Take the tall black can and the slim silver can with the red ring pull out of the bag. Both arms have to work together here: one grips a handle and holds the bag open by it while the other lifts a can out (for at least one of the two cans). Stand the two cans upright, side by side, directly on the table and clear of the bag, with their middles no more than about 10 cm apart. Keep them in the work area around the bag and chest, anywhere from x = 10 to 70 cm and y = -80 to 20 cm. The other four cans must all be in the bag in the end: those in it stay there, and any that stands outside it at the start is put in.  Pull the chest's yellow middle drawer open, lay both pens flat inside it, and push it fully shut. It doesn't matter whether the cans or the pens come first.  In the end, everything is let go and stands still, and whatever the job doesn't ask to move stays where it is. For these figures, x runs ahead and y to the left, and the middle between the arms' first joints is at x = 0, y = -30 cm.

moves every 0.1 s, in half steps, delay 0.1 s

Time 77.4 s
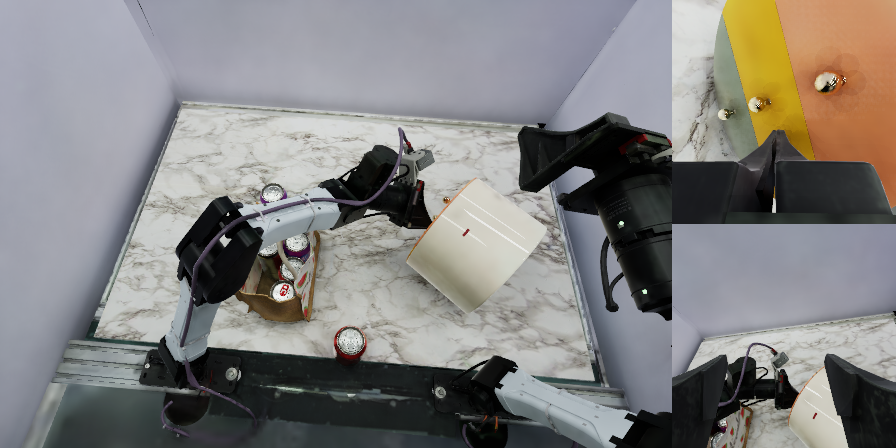C561 R565576321499497600597525502091 L556676348591540508534437430000

L500494502
hold
hold
L498504502
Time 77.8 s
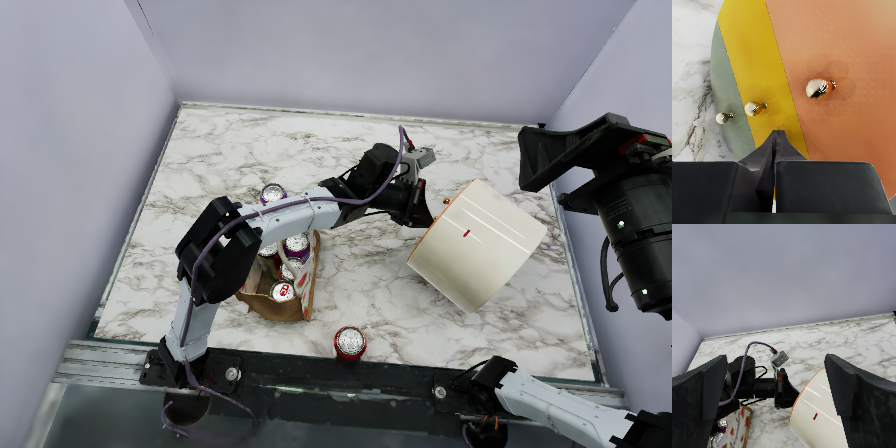C561 R565576321499497600597525502091 L557674348592538508532437429000

L498504502
L498504502
L498504502
L498504502
R486520497492506503500 L476500521498500502500
R472540497484512506500 L454498539498502504500
R451556495479510506500 L429492549499500508507
R450572499474514503500 L407490558499496514507
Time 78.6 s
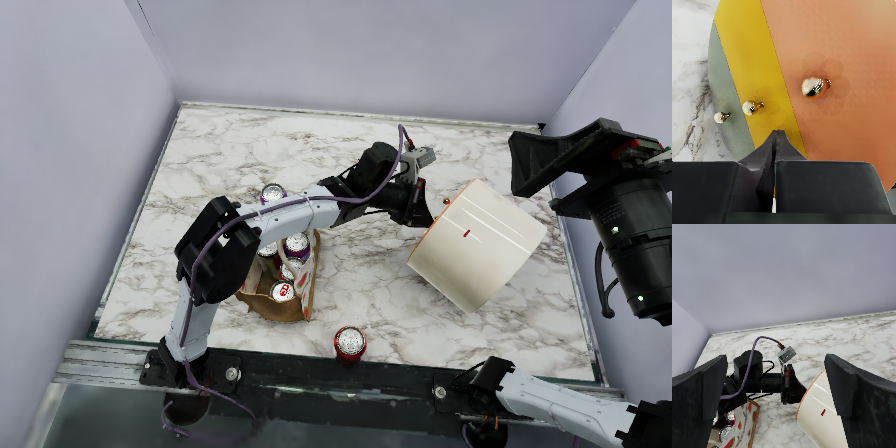C561 R560577319495499600596527505091 L556673348592538505530437428000

R450578501474516501500 L394496565500488520507
R447576497474512501492 L390500549500486524507
R445570493476510502492 L391504533499484528507
R445564489476508502494 L390508521499484530505
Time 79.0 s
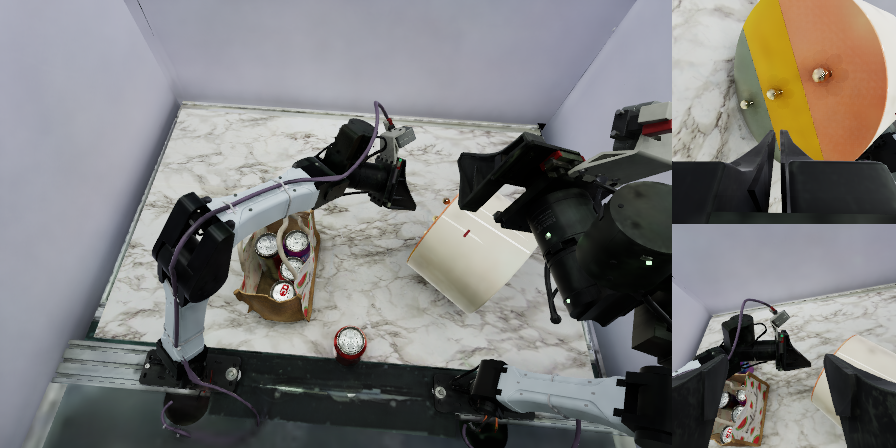C561 R548587319495511599596529502087 L544665354591540509534440428008

R444556488478506504500 L385514514497482532508
R448554487479506506500 L379524514498480536507
R448556487478506504500 L377536514496476539505
R450550485481506506493 L374544511494476543507
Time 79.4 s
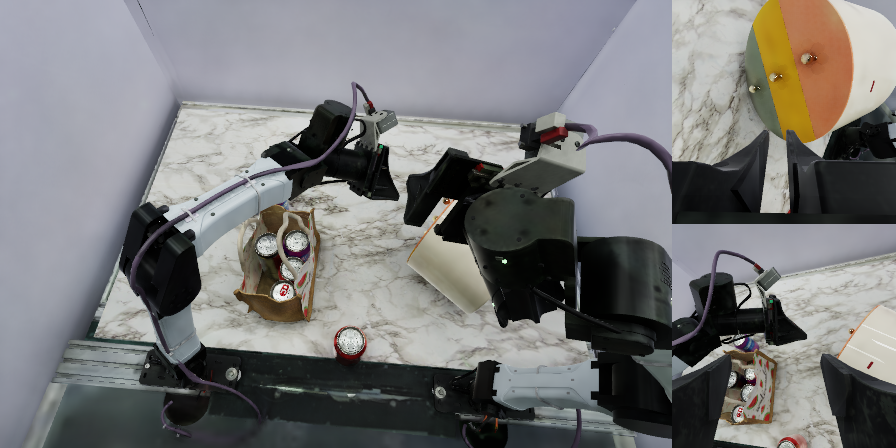C561 R534597319493524597596528500084 L532654354589543514539445426017

R446548485481504506493 L374550507492476543507
R442550486479502506494 L374550507492476543506
R438552486478500504495 L374546505492474543508
R436552482476500504500 L374544503492474543508
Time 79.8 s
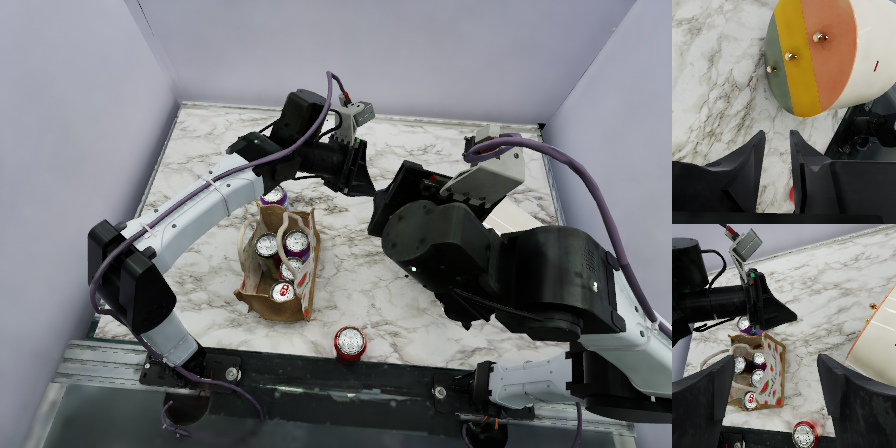C561 R524604318494533594595530496076 L519649353583551522548452427024

R434552481476498504500 L375542501492476543505
R434552483476498504500 L374538503492476543508
R434554483476498504500 L374532503494476543507
R434552483476498504500 L376524504496476541506
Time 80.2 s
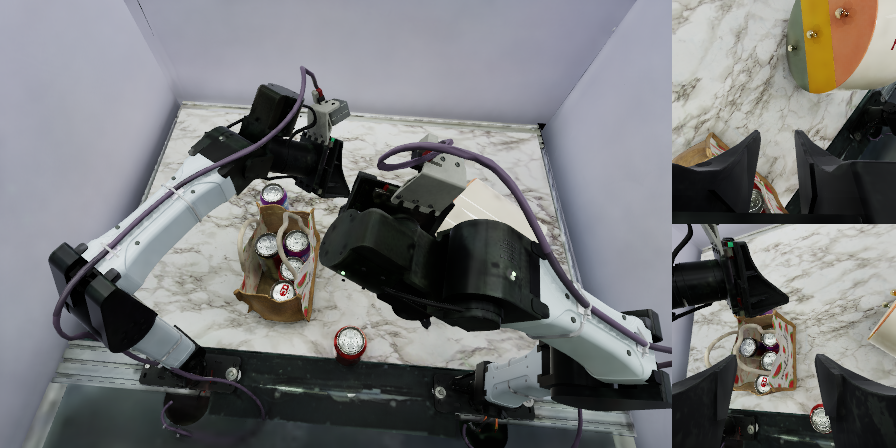C561 R511613317492544590595531493073 L505645351576559528558459430035

R432552481476498504492 L378516502498476540508
R432554483476498502492 L377514500498476540508
R434554483478498502494 L377514498498476540506
R434554485478498500500 L375520497498476540509
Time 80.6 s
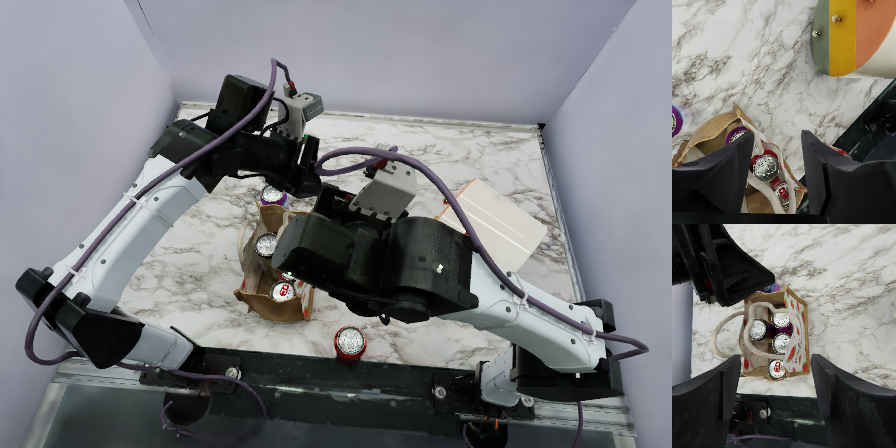C561 R499621316490554584594532491066 L491640349567565536567468433045

R434554487478498500500 L373524495498478540508
R433554489478498500500 L373526495498478540506
R438556498478500500492 L372528491498478540508
R442556508480500498492 L374532489498478540508
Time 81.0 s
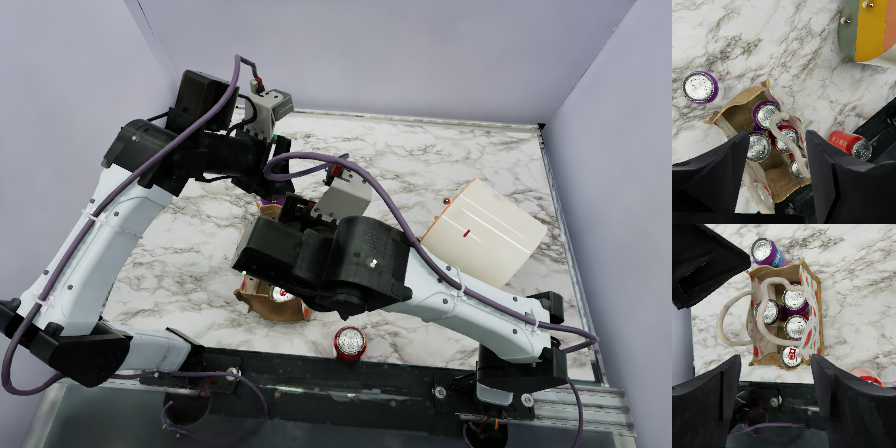C561 R487630315488562578594532489065 L477636346558569544574479436054

R451552515484502498494 L380536488496478541506
R469538515488502497500 L403540492493482535500
R490530521494504497500 L415546494489482533513
R502518524496506498500 L423550498487484529513
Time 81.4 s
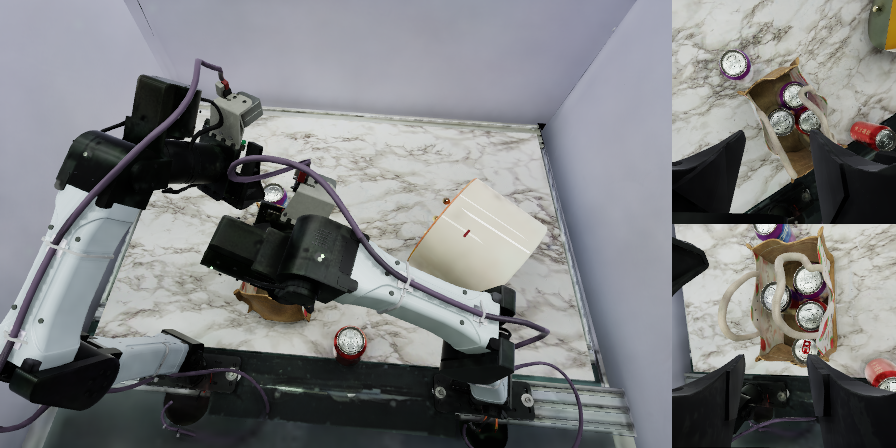C561 R478639316488569572595530487058 L465632343549570552579490440062

R507514525 L426552499487482527509
R507518525 L430550501486484525500
R506522521 L438550500486484523500
R506514518 L444554502484486524500
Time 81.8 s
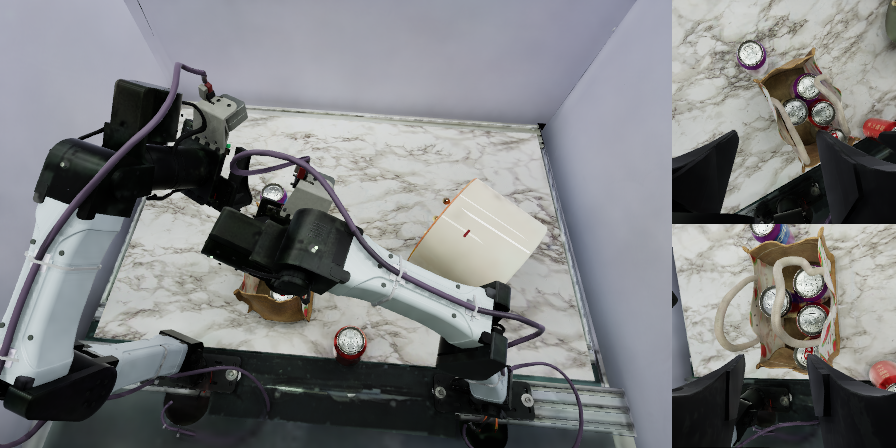C561 R477642319489570571594530484058 L458631341544570556582495443073

R508508517502502496500 L448558503482486522500
R510502517 L450560505482486522500
R512504517 L450560505482484522500
R512506517 L452558505482486520500
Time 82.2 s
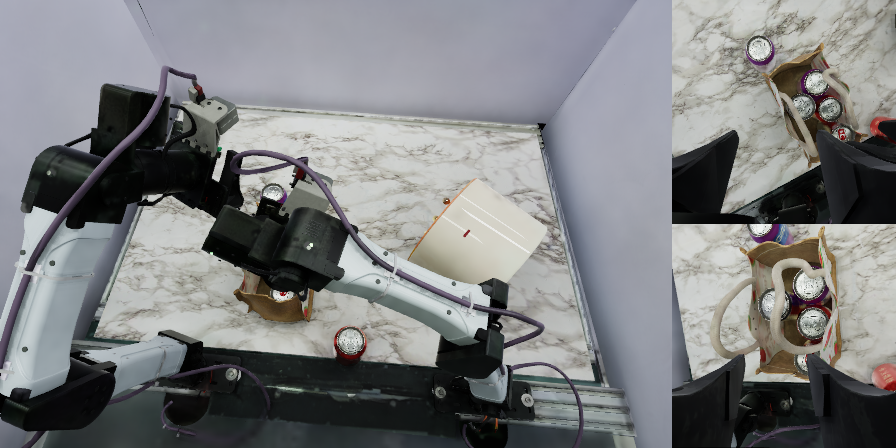C561 R477644321490570571594530484058 L455631340541570558583498444073

R511506513 L456556506480486520500
R513502509 L461556508480488518500
R513496507 L467558509480488518500
R513498505 L469556511480488516500
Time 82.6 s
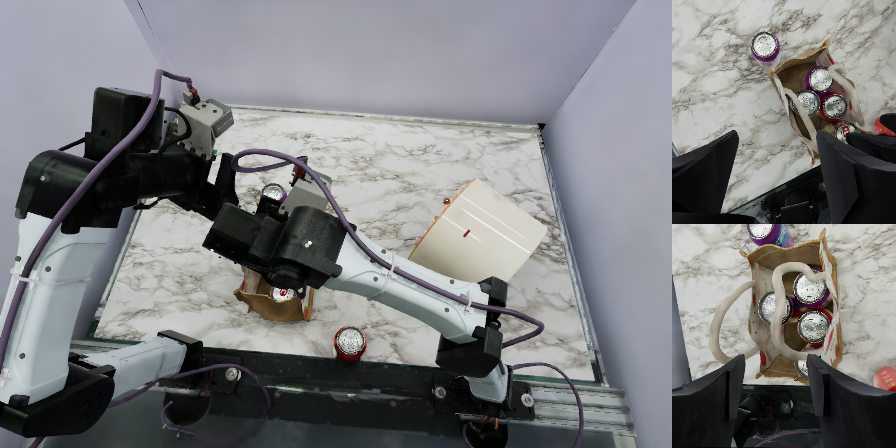C561 R476645322490570571594530483058 L453631339540570559583500445073

R515498505 L469556511480488516500
R515498505 L471556511480488516500
R512496503 L475552511481490514500
R510490503 L483538508485494512500
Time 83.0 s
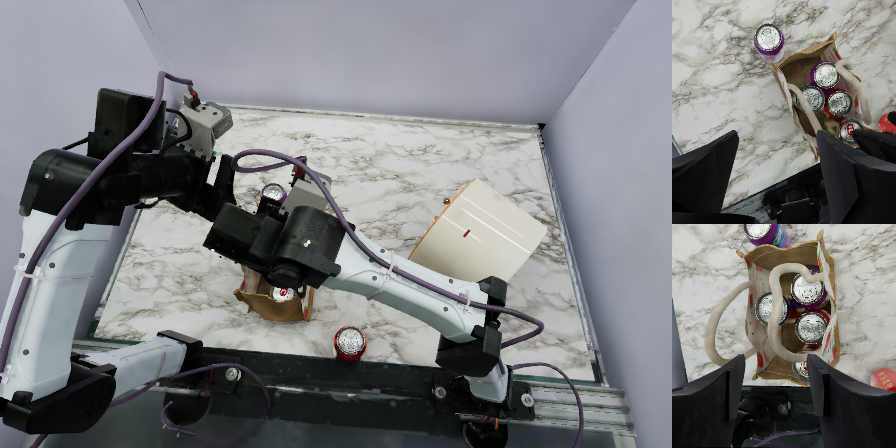C561 R477646323491570571594528484058 L451634340536574557585500447073

R508488501 L490520503493496507500
R506488499 L496504500
R506490499
R506490499 L502496498
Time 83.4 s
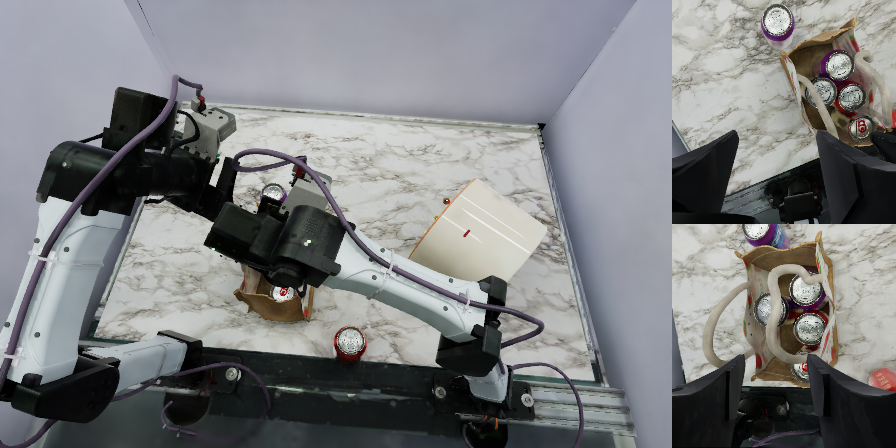C561 R477646323491570571595528484058 L449638341530578554586502449073

R506490499 L504496498
R504494502 L504496498
L504496498
L504496498
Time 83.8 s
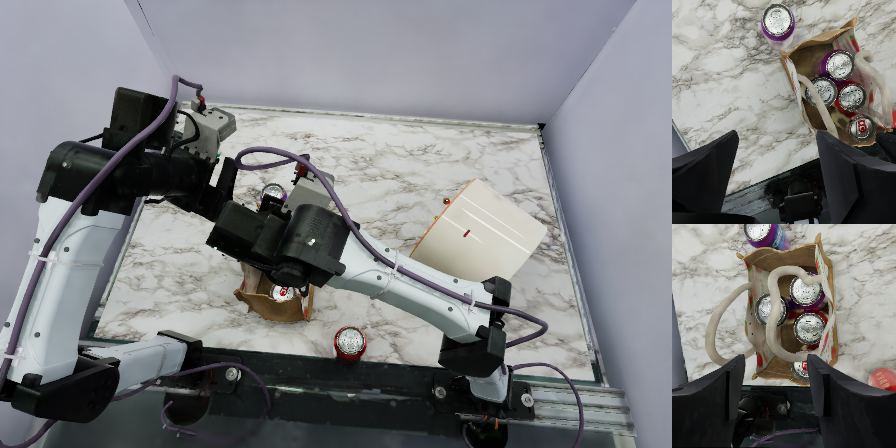C561 R478645322491570571594529484058 L449638341530578554586502449073

L504496500
L502498500
hold
hold
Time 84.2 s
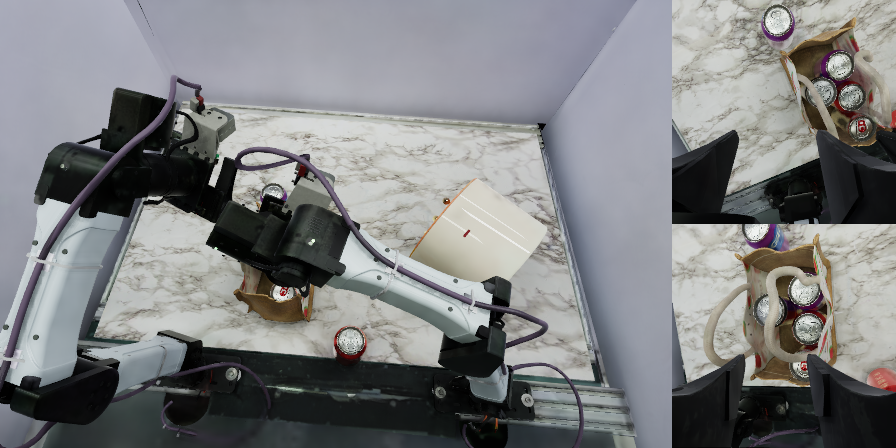C561 R478645323491570571595528484058 L449638340530578555586502449073

hold
R490510517500500502495
R483522532500502504495
R483536546500502502492
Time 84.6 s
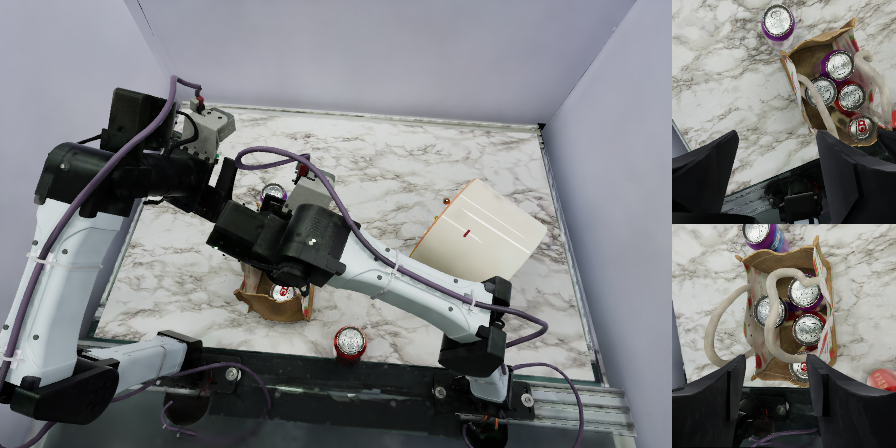C561 R478644323492570571594529483056 L449638340530578555586502449073

R483550550500504498492
R481552532498500496492
R480544516496498496492
R478542504496496496492
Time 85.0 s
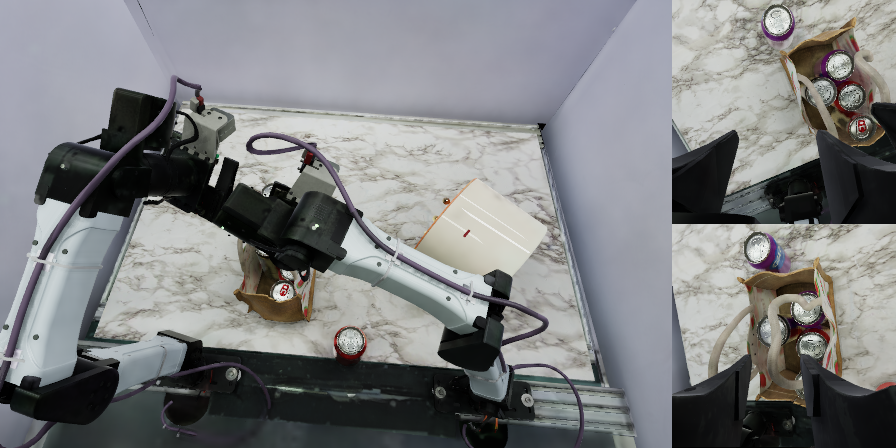C561 R479645330493568573593531481045 L449638340530578555586502449073

R480540500495496494492
R480542500495496494492
R482542500495496494492
R484540500495496494492
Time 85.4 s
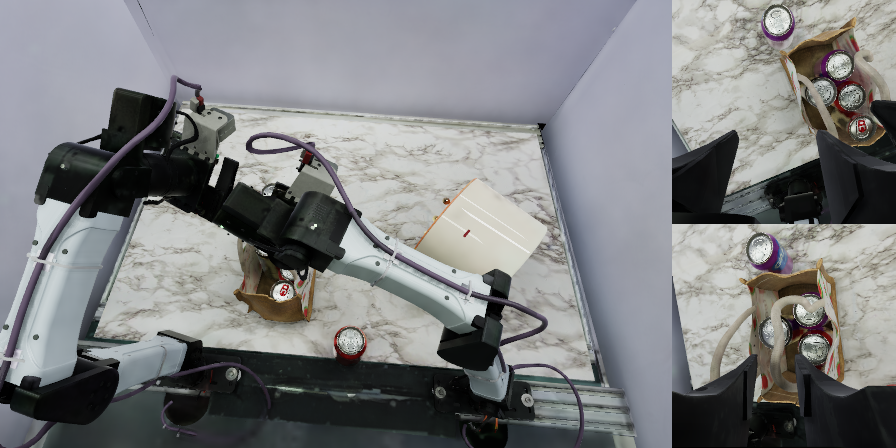C561 R478646330493568573593531481035 L449638340530578555586502449073

R488528497496498496492
R492510497496498500492
R495498494496498502492
R498492496498498504492
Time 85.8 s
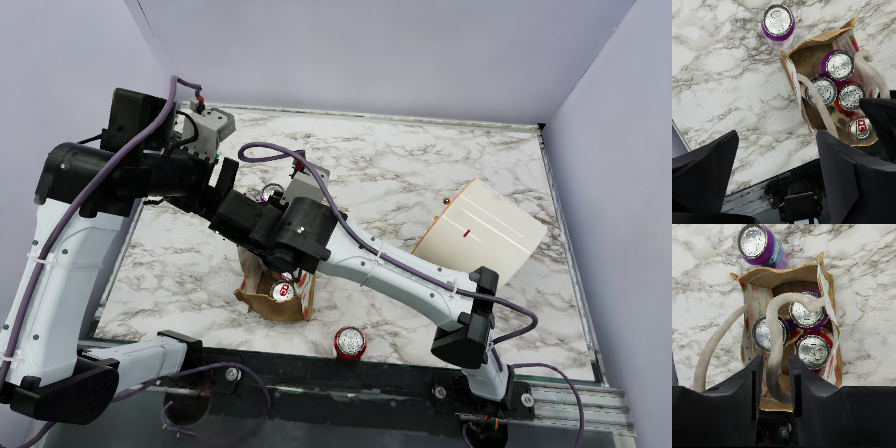C561 R477652331495569572594527481024 L449638340530578555586502449073

R498490496498500504492
R500490498500500502492
R502490498500500502493
R502490500500500502494
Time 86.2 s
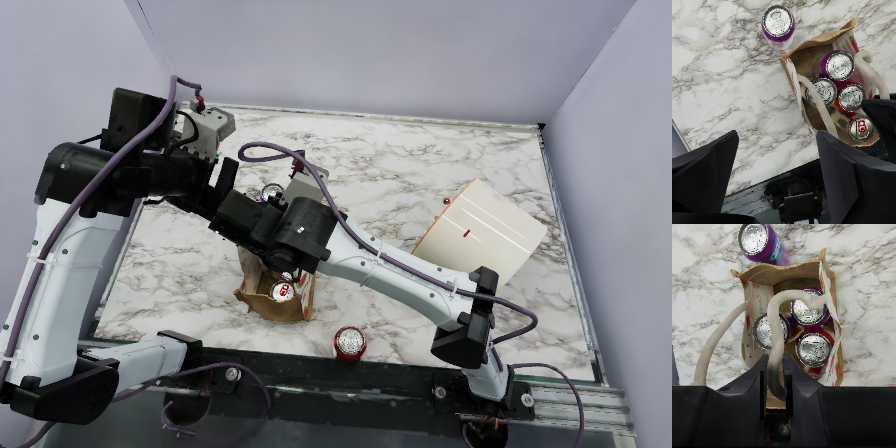C561 R476652330494570571594527482015 L449638340530578555586502449073

R502490500500500502495
R502490500500500502495
R502490498500500502506
R500492498
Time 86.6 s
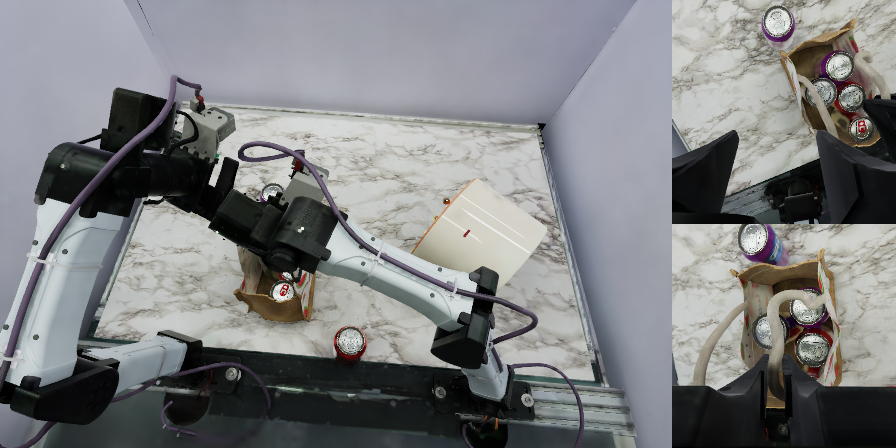C561 R476652330494570571595527482014 L449638340530578555586502449073

R498492500
R498494502
R502490502503502514500
R506490503506500523500
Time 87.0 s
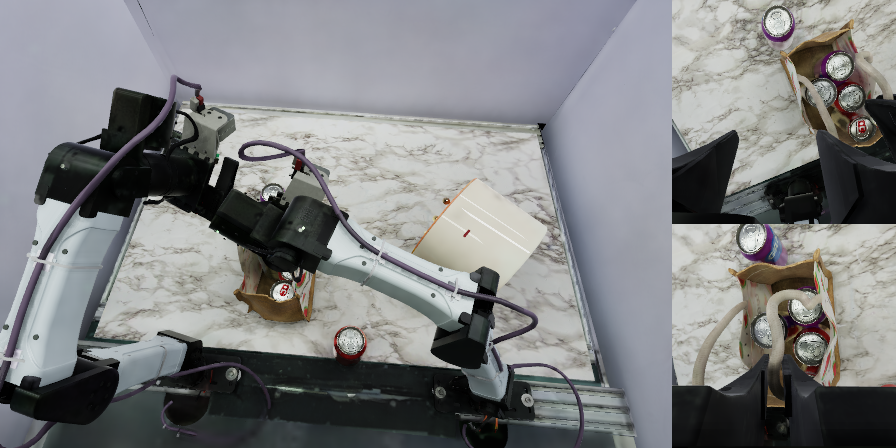C561 R477652330494570571595526482014 L449638340530578555586502449073

R524490502508500535500
R542490500508498543500
R558496498507498546500
R564506496507496546500
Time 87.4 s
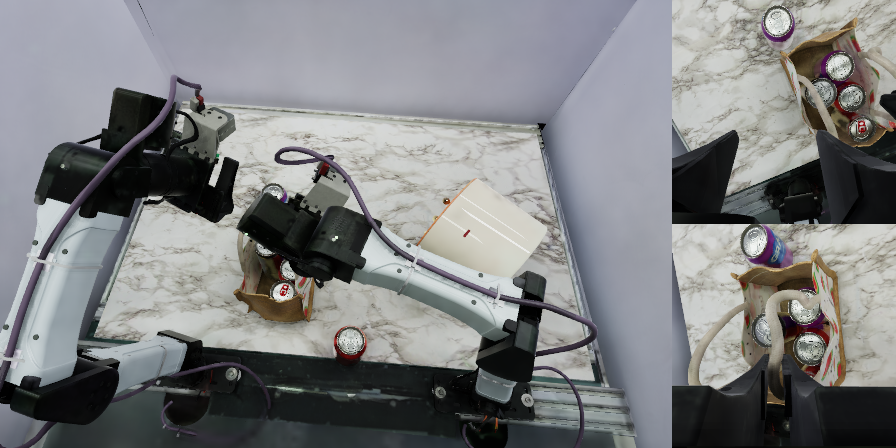C561 R483651329485567573590540482014 L449638340531578555586502449073

R540508498505496534500
R540516496505496534500 L516498496498490500495
R542524496505494534500 L531498493496480500495
R538524496505496528500 L529496493496480502500
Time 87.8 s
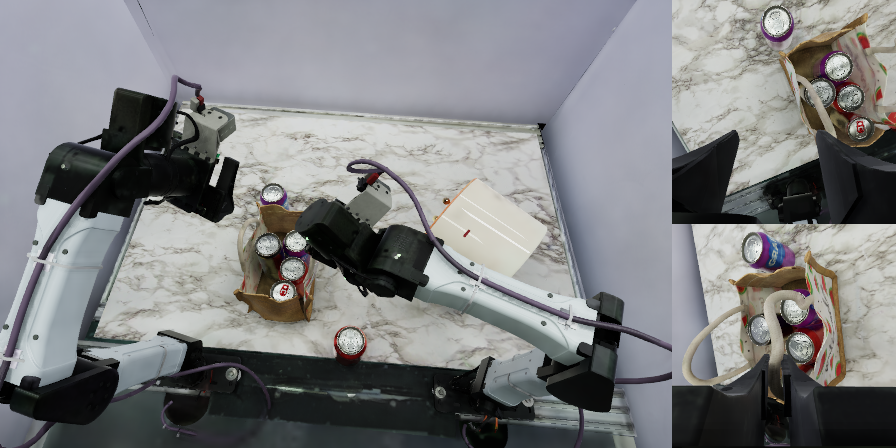C561 R493651328473562574581556483013 L450638340531578554586501450070

R552532497502496524500 L538494494496470504492
R544534498505496526506 L546492497497458506495
R542536498505496526500 L546490497497458506492
R550538497504498522500 L552498493496462504492
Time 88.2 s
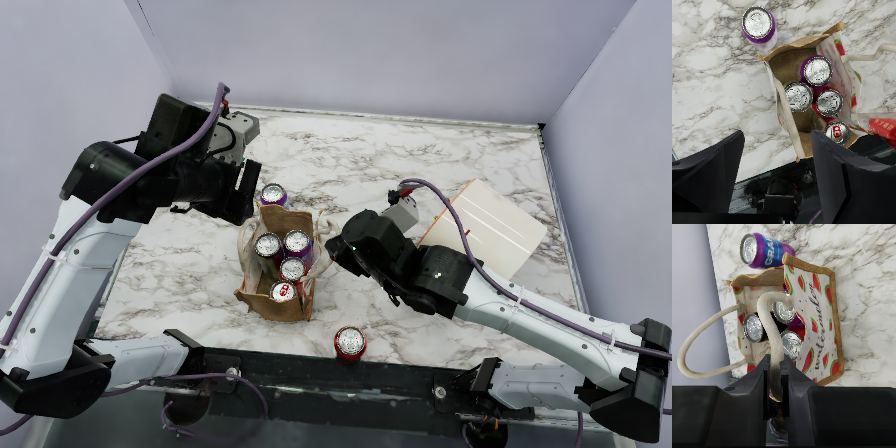C561 R503655326465558574573566483010 L461638337528579554589500454062

R546536499506500521506 L544506496498464504495
R550546499506500521500 L554508493500468504492
R540540500503500514500 L540504496502476502492
R518526502503500508500 L526524501500478504492
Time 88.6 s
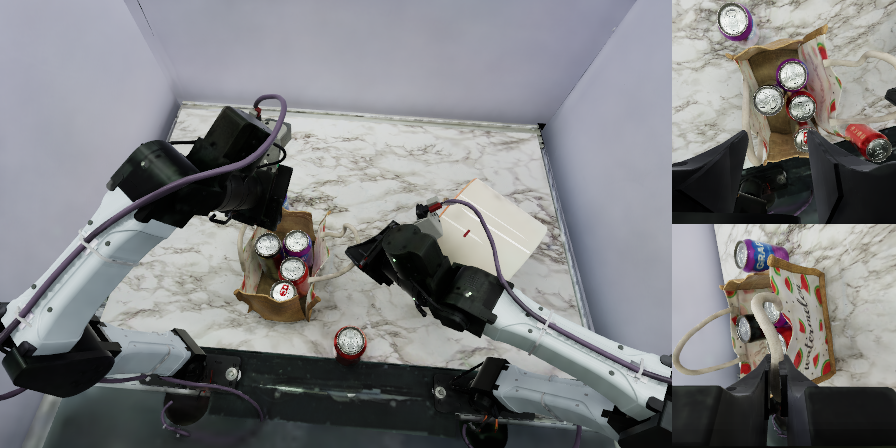C561 R512660325460553575565574482009 L473640334524581554592498461052

R500516504 L514544503498480504492
R494516505 L518564502495484507492
R494516505 L504580502489486511492
R494516505 L485580510489486511492
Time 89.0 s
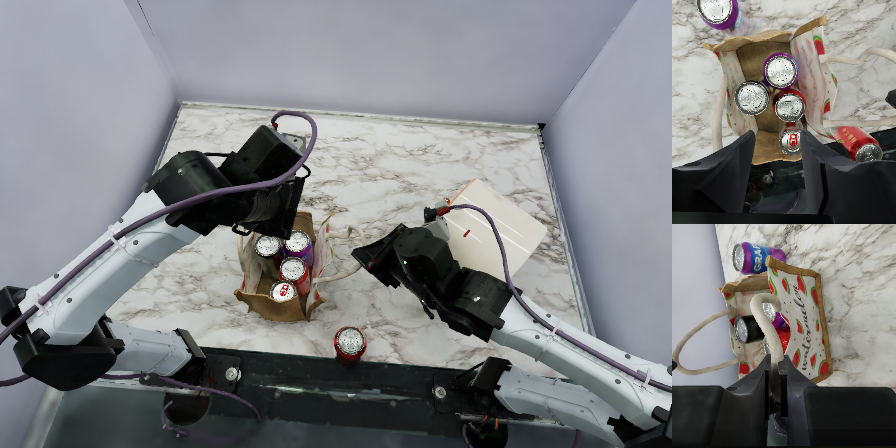C561 R514661325459552575563575482009 L477647331520584551594498466041

R496514504 L475572515489486511492
R500514504 L453550517493488509500
R504512504 L443524518496488504500
R506512503 L437508516500492504500
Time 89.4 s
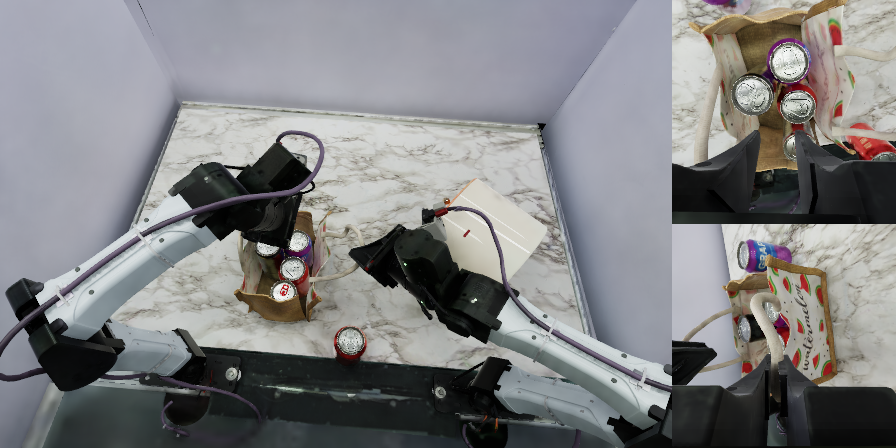C561 R512661325456550575561577484009 L474659332513588545596501471033

R506512501 L451498511
R506512501 L457498508502500504540
R508510501 L462502506500500504540
R506508501 L458506506501498506540
